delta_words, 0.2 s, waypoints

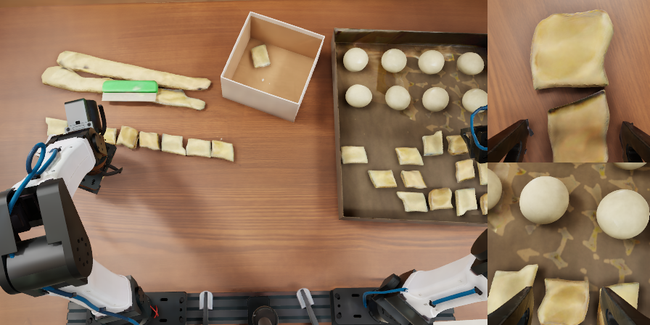R 498 834 323, -10 77 63, 99 1 15, 47. L -351 899 257, -36 93 8, 29 3 96, 62. Camera 919, -1 96 29, 100 1 0

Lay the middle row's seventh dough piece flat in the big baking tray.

R right 0 tipaway 0 open 1 L right 2 down 9 cw 1 close 5
